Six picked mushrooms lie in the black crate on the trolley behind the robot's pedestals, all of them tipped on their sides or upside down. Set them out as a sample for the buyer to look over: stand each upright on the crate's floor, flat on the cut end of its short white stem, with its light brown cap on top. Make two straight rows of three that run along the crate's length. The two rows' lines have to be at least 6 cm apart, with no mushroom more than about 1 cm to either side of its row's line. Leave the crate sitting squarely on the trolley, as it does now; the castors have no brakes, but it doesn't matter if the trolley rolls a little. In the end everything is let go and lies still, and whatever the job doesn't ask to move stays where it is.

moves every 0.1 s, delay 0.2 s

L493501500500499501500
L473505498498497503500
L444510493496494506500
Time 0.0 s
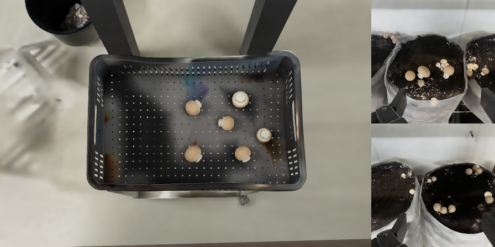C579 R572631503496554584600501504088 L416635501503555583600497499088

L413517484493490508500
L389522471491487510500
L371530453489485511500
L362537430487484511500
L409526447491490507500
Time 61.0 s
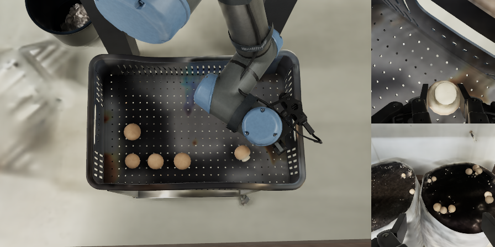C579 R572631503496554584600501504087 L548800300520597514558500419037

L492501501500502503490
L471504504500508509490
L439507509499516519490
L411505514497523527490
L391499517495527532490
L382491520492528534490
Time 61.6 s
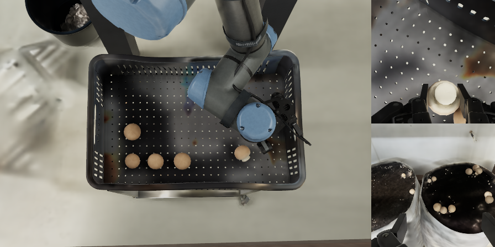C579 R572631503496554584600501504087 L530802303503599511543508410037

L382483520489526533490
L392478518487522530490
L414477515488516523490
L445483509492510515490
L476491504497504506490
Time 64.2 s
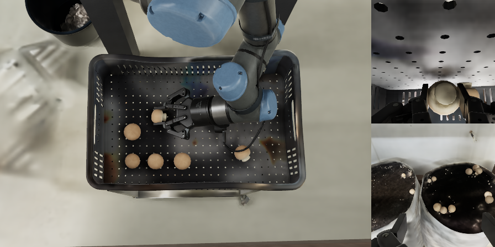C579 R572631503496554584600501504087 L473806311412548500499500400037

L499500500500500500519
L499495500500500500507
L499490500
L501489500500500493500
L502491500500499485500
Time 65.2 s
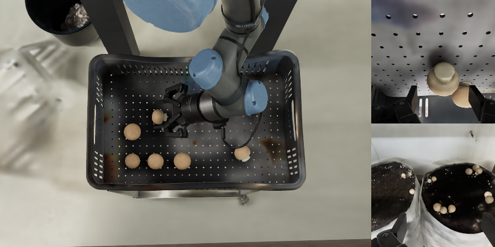C579 R572631503496554584600501504087 L473802311429570500500500400064

L503494499500499478500
L503494500499499477500
L502494500499499478500
L502494499500500478500
L503494499500499478500
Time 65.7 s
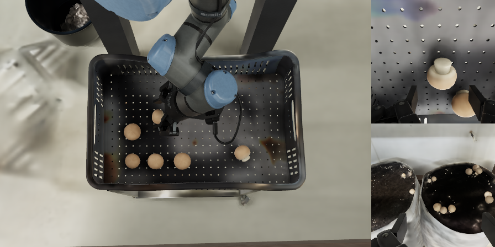C579 R572631503496554584600501504087 L474800311457590499501500400064

L503494499500499477500
L503494500500499478500
L502493499500500478500
L502493500500500478500
L500496500500500486500
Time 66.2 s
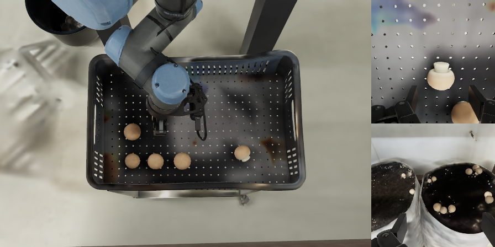C579 R572631503496554584600501504087 L476798311491600500502500400064

L500499501500500494500
hold
hold
hold
hold
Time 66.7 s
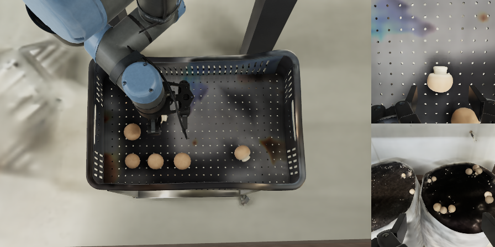C579 R572631503496554584600501504087 L476797311503600500502500400064

L501506500500499494500
L502511500500499488500
L502515501501499482500
L503515501501499481500
L503515500501499480500
L503515500500499480500
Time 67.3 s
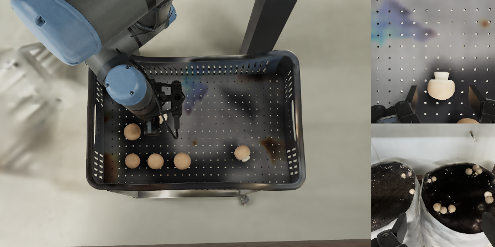C579 R572631503496554584600501504087 L476801311521598501503500400064

L502514500500500485500
L501514500500500490500
L501510499500500495500
L500507499
L500504499
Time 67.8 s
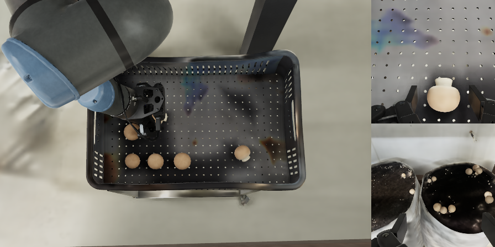C579 R572631503496554584600501504087 L477807311542591502504500400064

L500503499
L500502499
L501501499500500500460
L501500500500500500460
L500499500500500500460
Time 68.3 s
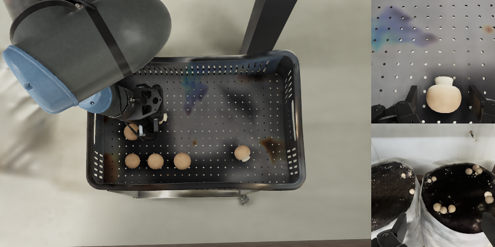C579 R572631503496554584600501504087 L477809311542591502504500400062

L500499500500500500460
L500499499500500500461
L500499499500500500462
L500493499500500500462
L501488499
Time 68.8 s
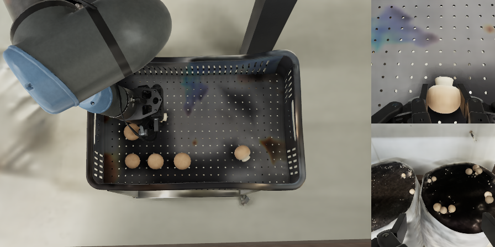C579 R572631503496554584600501504087 L477809312542591502504501400038

L500484499499500508490
L499484500499500517490
L499483500499500523490
L498483500500500523490
L499489499500500514490
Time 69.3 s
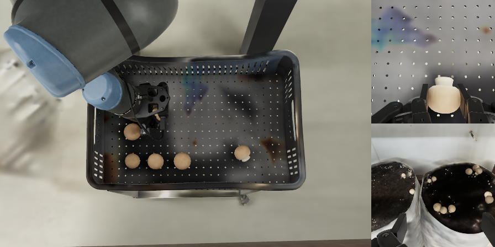C579 R572631503496554584600501504087 L477803311526596501504500400037

L500495499500500506490
hold
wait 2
L503502496499496503490
L506503491499492506490
L509504487498488509490
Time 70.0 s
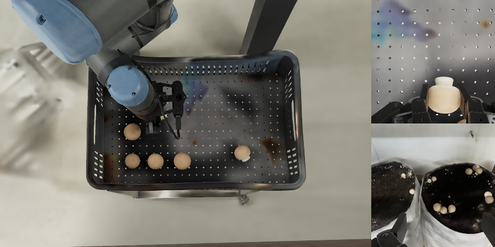C579 R572631503496554584600501504087 L477800311512599501506500400037

L509503486498488509490
L509503486498488509490
L509503486498489509490
L509503487498489508490
L508504488498489508490
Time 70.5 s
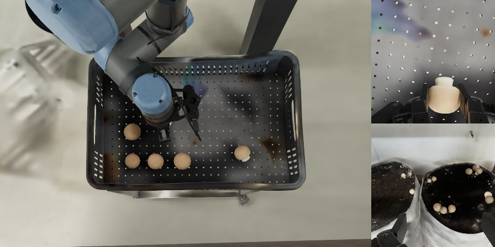C579 R572631503496554584600501504087 L480802305500600499523500403037

L506506490497491511490
L505508491496494515490
L502512496496497514490
L500514498497499511490
L499511501498500506490
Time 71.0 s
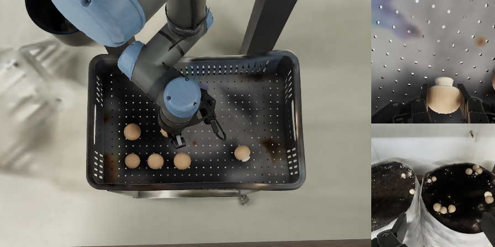C579 R572631503496554584600501504087 L483805301482598493534500406037

L500507500
L500504500
L500504500
L500503500
L500502500500500500527
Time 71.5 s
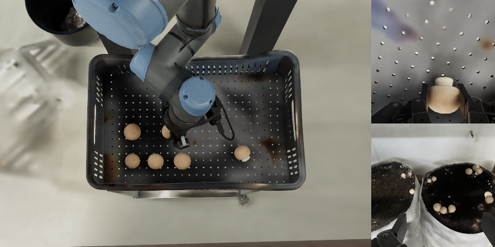C579 R572631503496554584600501504087 L483809301477597492534500406037

L500501500500500500527
L500500500500500500527
L500500500500500500519
L500494500500500500507
L500489500
